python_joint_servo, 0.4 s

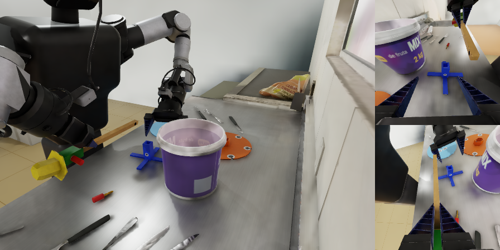R joints -55 -103 57 -135 43 -50 29, 199 -130 134, -16 71 -68, 98 3 -20, 14. L joints 88 131 45 -128 51 -31 89, 260 99 73, 22 -90 -38, -97 -22 -4, 103. Camera 666 -477 424, -42 81 -41, 89 46 0
right.servo_j([-0.964, -1.806, 1.003, -2.349, 0.750, -0.873, 0.503])
right.gripper.move(0.014)
left.servo_j([1.533, 2.290, 0.784, -2.226, 0.894, -0.545, 1.552])
left.gripper.move(0.103)

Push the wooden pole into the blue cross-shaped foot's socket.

right.gripper.move(0.000)
left.servo_j([1.550, 2.351, 0.777, -2.203, 0.831, -0.603, 1.499])
